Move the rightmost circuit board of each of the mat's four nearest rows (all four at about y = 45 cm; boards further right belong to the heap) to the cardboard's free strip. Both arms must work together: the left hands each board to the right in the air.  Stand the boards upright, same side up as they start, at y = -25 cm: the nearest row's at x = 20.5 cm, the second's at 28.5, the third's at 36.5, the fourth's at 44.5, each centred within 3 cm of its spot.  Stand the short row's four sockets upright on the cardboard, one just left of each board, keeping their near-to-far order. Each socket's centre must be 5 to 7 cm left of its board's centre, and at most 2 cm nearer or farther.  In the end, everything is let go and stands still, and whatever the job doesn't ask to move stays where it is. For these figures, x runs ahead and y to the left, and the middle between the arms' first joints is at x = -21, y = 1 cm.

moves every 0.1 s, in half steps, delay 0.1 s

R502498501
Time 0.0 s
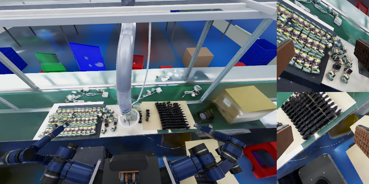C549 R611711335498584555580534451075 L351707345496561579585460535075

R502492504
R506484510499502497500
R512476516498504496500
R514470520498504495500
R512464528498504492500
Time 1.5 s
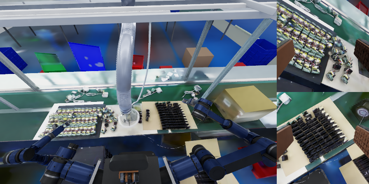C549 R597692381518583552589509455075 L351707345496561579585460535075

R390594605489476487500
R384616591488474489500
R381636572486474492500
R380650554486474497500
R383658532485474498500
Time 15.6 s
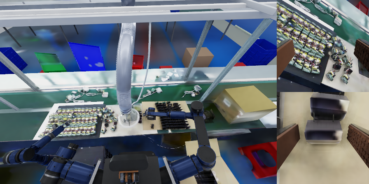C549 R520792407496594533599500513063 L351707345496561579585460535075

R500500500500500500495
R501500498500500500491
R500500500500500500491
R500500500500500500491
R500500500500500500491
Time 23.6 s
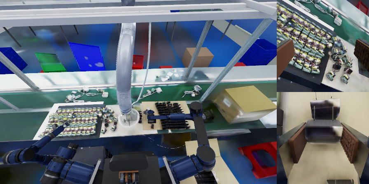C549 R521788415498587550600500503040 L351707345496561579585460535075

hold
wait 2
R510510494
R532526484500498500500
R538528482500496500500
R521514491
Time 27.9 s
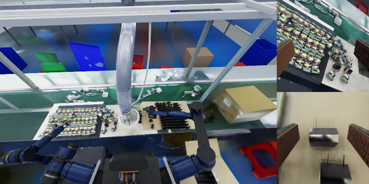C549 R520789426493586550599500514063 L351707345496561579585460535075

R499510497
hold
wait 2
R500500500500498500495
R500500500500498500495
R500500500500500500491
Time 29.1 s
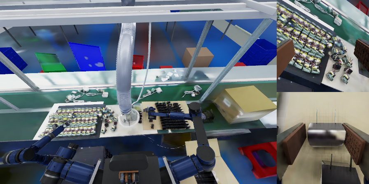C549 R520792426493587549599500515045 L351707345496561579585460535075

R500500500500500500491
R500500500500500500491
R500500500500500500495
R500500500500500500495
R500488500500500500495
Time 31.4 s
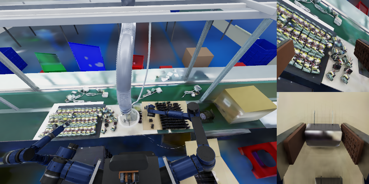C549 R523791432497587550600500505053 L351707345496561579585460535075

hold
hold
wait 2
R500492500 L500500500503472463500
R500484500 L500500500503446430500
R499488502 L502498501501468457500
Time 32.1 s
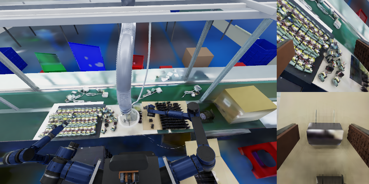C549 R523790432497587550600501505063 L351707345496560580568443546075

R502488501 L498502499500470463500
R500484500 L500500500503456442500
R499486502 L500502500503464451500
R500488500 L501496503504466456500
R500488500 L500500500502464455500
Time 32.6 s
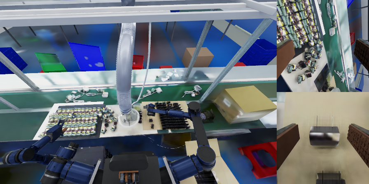C549 R523787432497587550600501505063 L351707345496560580515421560075

R500488500 L500500500500468459500
R500490500 L500500500501474466500
R500492500 L498502499501476470500
R500492500 L500500500502476469500
R500492500 L501500498501480473500
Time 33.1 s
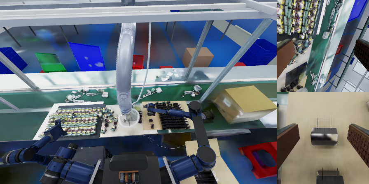C549 R523784432497587550600501505063 L351707345496560580468423556075

R499492502 L500500500502482476500
R502494501 L500500500501482478500
R500494500 L502498501500484479500
R500496500 L500500500499490486500
R500496500 L498502499501490487500
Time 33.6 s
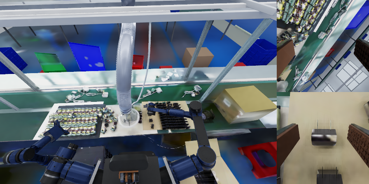C549 R523783432497587550600501505063 L352707345496560580444433548075

R500496500 L500500500501486482500
R500494500 L502498501501486482500
R500494500 L498502499500488484500
R500496500 L500500500501486482500
R500496500 L500500500501486482500
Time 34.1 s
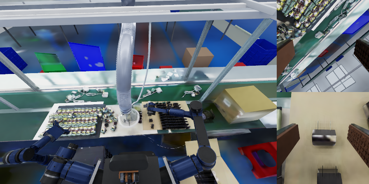C549 R523781432497587550600501505063 L351707345496561579427444539075

R500496500 L500502500500488484500
R500494500 L502498501503486483500
R500496500 L498500499501486482500
R500498500 L502498501500492488500
L500500500501470462500
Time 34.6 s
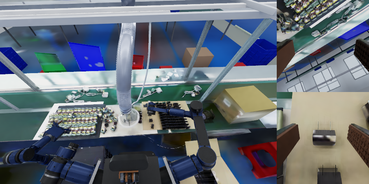C549 R523780432497587550600501505063 L351707345496560580414457528075

L498502499503442426500
L502500501504438420500
L500500500503440421500
L501502498503440421500
L500500500503440421500
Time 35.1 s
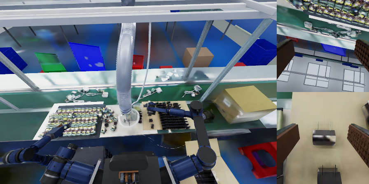C549 R523780432497587550600501505063 L351707345496561579406525476075

L500498500503468458500
L500500500500496496500
hold
hold
hold
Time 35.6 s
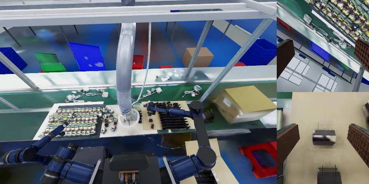C549 R523780432497587550600501505063 L351708345496561579423548459075

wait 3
L496500500
L487498499498496499500
L477496501498492499500
L465496501495490502500
L459492504493488501500
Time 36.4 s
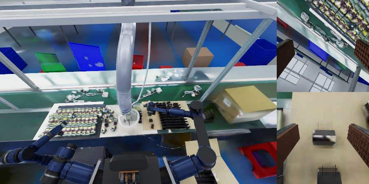C549 R523780432497587550600501505063 L347707345493562578425549455075

L451494502488488500500
L450490504489486499500
L454486508489484499500
L459484516487486499500
L464486523483486497500
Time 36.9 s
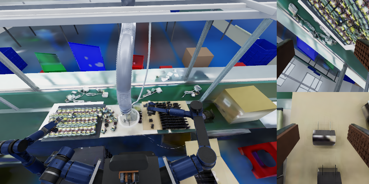C549 R523780432497587550600501505063 L335703347485569571433546441075

L473490531482484495500
L486500540481484494500
L500512548479486493500
L511526554478484490500
L521542560477482487500
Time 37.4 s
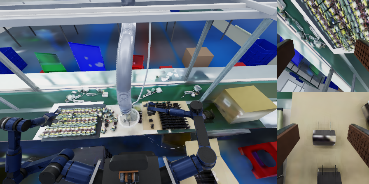C549 R523780432497587550600501505063 L331703358481581556448540425075

L532562562476482486500
L541582558474482485500
L547600552474480485500
L550614545473478482500
L553626532473476482500
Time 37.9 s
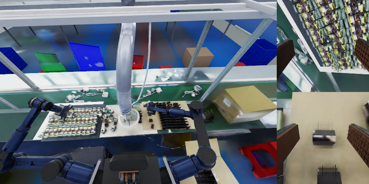C549 R523780432497587550600501505063 L340720373485592536468530410075

L553634521474476485500
L552634509474476485500
L549628498476476486500
L544618491478478490500
L538604485482480492500
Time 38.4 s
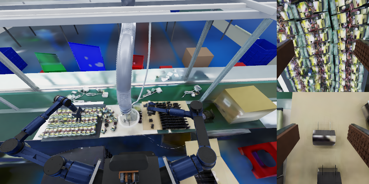C549 R523780432497587550600501505063 L355757379496599510497510401075

L530584483486486492500
L522562485490490494500
L512536491494492499500
L505512496
hold
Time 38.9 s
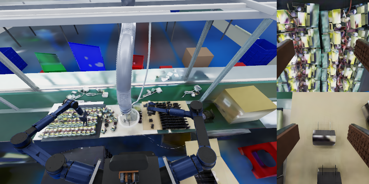C549 R523780432497587550600501505063 L362773376500600500508500400075

hold
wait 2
R497496494499502502500
R487488474496506507500
R476478445493510517500
R470470419488514521500
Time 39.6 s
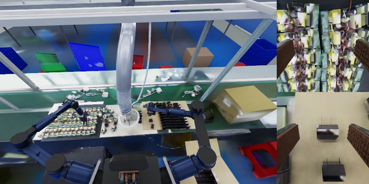C549 R521778427495588548600505502063 L362773376500600500508500400075

R472466399485518522500
R476462385484520523500
R484464374483520522500
R493468370482520520500
R501472376482518515500
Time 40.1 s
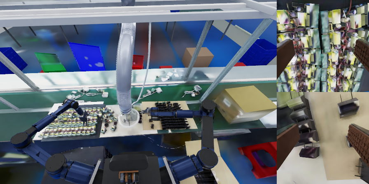C549 R514770396483592536595525480063 L362773376500600500508500400075

R506478393484516512500
R510484418487512506500
R507490451494506503500
R503496483
hold
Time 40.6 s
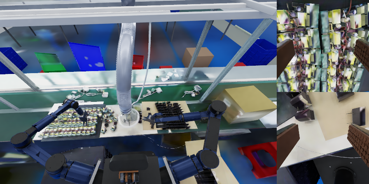C549 R516766373480594527590529466063 L362773376500600500508500400075

hold
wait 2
R494498490496504502500
R485492462488514505500
R475484423477524508500
R466476393468530507500
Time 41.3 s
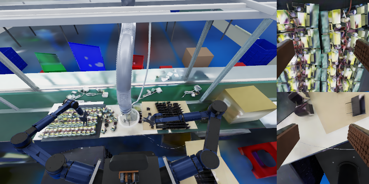C549 R514764367479595522585529456063 L362773376500600500508500400075

R471472373463536504500
R478470365465538501500
R490472368467538497500
R498474382470532492500
R504480408477526492500
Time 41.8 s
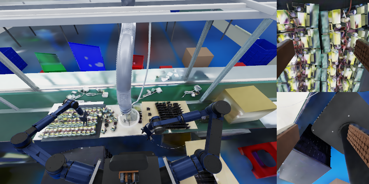C549 R509758335481598499564512424063 L362773376500600500508500400075

R503488446489514496500
R501496482
hold
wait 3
L503504495
L512514484502494501500
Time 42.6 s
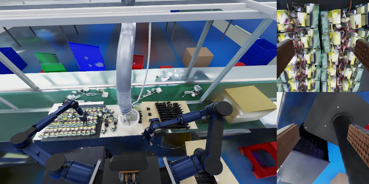C549 R510755322484598490555500416063 L362774376500600500508500400075

L521524471504486505500
L530530459506482506500
L538530450508480502500
L541528448507482499500
L540524449505484498500
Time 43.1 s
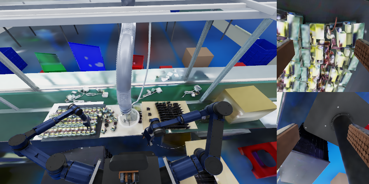C549 R510755322484598490555500416063 L370781366497600505524506403075

L534518457505488498500
L519510474503494499500
L508504491
hold
hold
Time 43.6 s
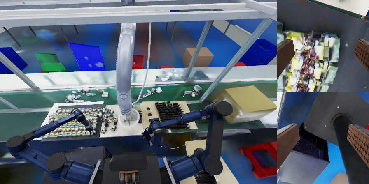C549 R510755322484598490555500416063 L376784359497600508532508406075

hold
hold
L498502499500500500478
L498506499500498500478
L500506500500500500485
L500506500
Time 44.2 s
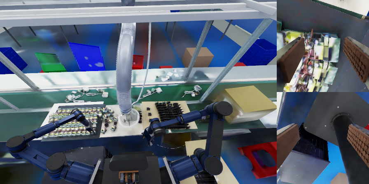C549 R510755322484598490555500416063 L376784359497600508533508406053

L498504499
L498504499
L498506499
L498506499
L499504502
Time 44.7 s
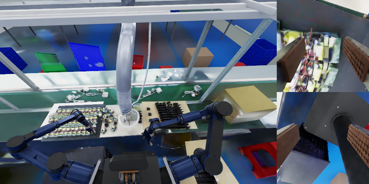C549 R510755322484598490555500416063 L376786359497600508533509406051

L500504500
L498504499
L498506499
L500506500
hold
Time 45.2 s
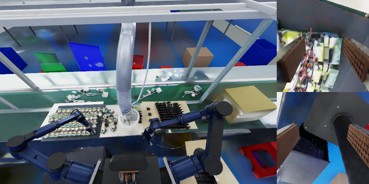C549 R510755322484598490555500416063 L375787359497600508533509406051

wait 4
L500502500
L500504500
L500506500
L501506503
L502504501
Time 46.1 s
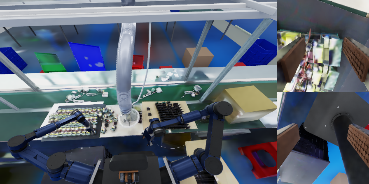C549 R510755322484598490555500416063 L375788359497600508532509406051

hold
L500504500
L500506500
L500504500
L500504500
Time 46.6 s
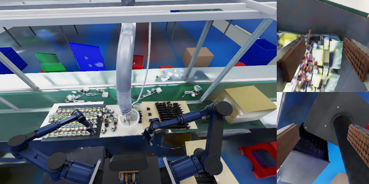C549 R510755322484598490555500416063 L376789359497600508532509406051

L500506500
L500506500
hold
hold
hold
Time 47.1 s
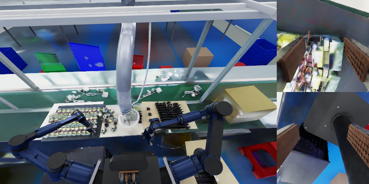C549 R510755322484598490555500416063 L376790359497600508532509406051

hold
L500500500500500500495
L500500500500500500495
L500500500500500500490
L500500500500500500490
L500500500500500500490
L500500500500500500490
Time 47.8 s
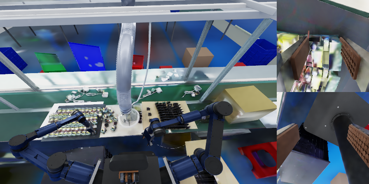C549 R510755322484598490555500416063 L376790359497600508532509406041

L500500500500500500495
L500500500500500500495
L501488498500500500495
L503476499500500500505
L507472499
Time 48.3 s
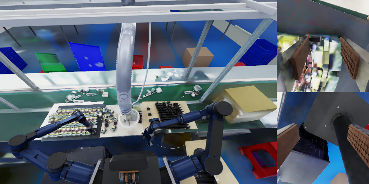C549 R510755322484598490555500416063 L376789359498600508532508406041

L504472500
L502480501
L504480500
L505474498
L505472498
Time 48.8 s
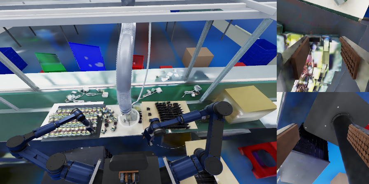C549 R510755322484598490555500416063 L378782358498600508532508406041

L505472498
L504480500
L501492503
hold
hold
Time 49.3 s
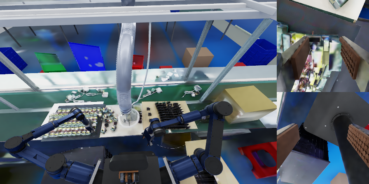C549 R510755322484598490555500416063 L378778358498600508532509406041

hold
L509498500500504500500
L534496501501518498500
L566492501502538497500
L592486500504554498500
L614482494505566496500
L627480483505576496500
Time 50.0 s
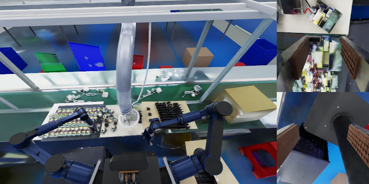C549 R510755322484598490555500416063 L394775358502599510499510401041

L630476473508584498500
L633474460510588499500
L626474452510586499500
L613478447511584501500
L597480442511578501500
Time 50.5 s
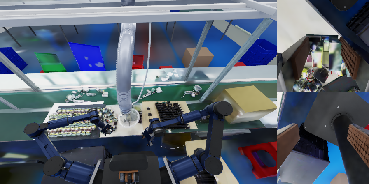C549 R510755322484598490555500416063 L428769349513598512427517434041

L581484442511570501500
L562488452510558503500
L543492460505542503500
L525496477503524502500
L508500493502508501500
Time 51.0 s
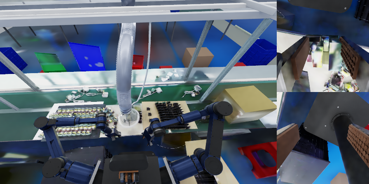C549 R510755322484598490555500416063 L445765336517598511403519482041

L501500498
hold
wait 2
L507498499500504500500
L528496500502516501500
L555494497505532503500
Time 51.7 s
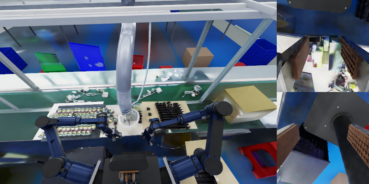C549 R510755322484598490555500416063 L447765336517598511402518488041

L577492491507546504500
L593492482509556505500
L606494471510562506500
L611496459512566507500
L608500448512566507500
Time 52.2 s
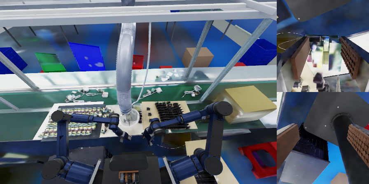C549 R510755322484598490555500416063 L471763331518598510409513539041

L598504441511562509500
L586510438511556509500
L571512444509548508500
L549510454506536506500
L527506472502520504500
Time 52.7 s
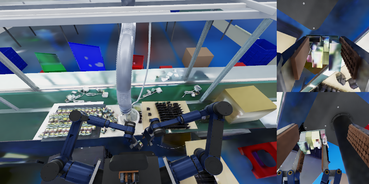C549 R510755322484598490555500416063 L494764317516598511441501581041

L510504490502506501500
L502502497
hold
hold
hold
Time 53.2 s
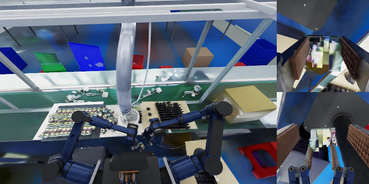C549 R510755322484598490555500416063 L497765315516598511445500584041

R485522494
R457564475
R452572463
R478538474
R496508491
hold
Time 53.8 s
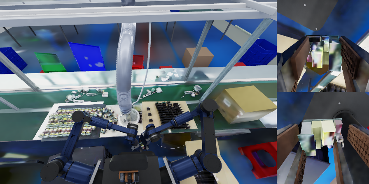C549 R502766317484598490555500416063 L497765315516598511445500584041

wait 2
R500500500502498501495
R500500500502498501495
R500500500500500500490
R500500500500500500490
R500500500500500500490
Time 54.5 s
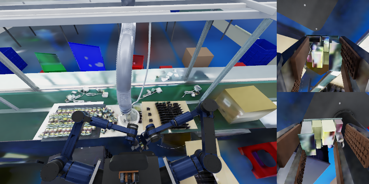C549 R502766317484598490555501417054 L497765315516598511445500584041

R500500500500500500490
R500500500500500500490
R500500500500500500490
R500500500500500500495
R500500500500500500495
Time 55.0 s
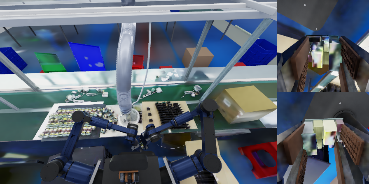C549 R502766317484598490555501417046 L497765315516598511445500584041

R500500500500500500495
R500500500500500500505
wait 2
L500500500499502502514
L500500500500500500514
L500500500500500500511
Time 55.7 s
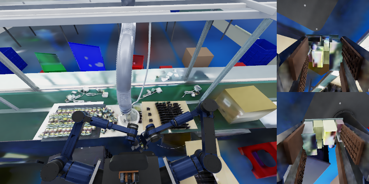C549 R502766317484598490555501417046 L497765314516598511446500584047

hold
hold
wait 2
L495490497
L491480492
L488476493
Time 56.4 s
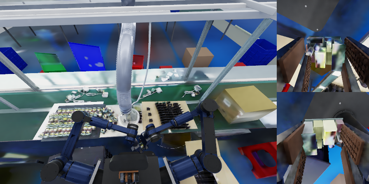C549 R502766317484598490555501417046 L496764313516598510446500584053

L488476493
L488476493
L488476493
L492484498
L499496502
